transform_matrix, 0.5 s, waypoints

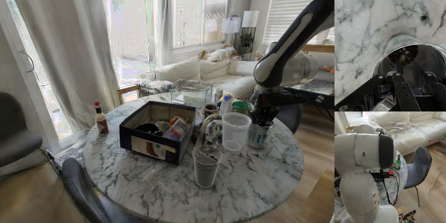R 387 -195 91, 0 1 -100, 44 90 1, 22. Camera 120 511 510, 71 -54 -46, -62 -78 -3
matrix: -0.897 0.442 0.001 0.387 0.442 0.897 0.005 -0.195 0.001 0.005 -1.000 0.091; gripper: 0.022

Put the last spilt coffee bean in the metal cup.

matrix: -0.897 0.441 0.001 0.369 0.441 0.897 0.005 -0.182 0.002 0.005 -1.000 0.153
